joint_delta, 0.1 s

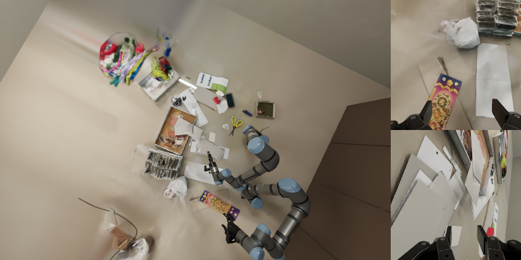R joints -33 -113 -100 -96 44 52, 520 -108 129, 35 -77 -54, 18 -51 84, 41. L joints -45 -54 -110 -85 70 41, 378 364 423, 48 -1 -88, -1 -100 1, 88. Camera 680 -280 1434, 1 -4 -100, -99 -12 0

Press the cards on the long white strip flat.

R441521310842313174510
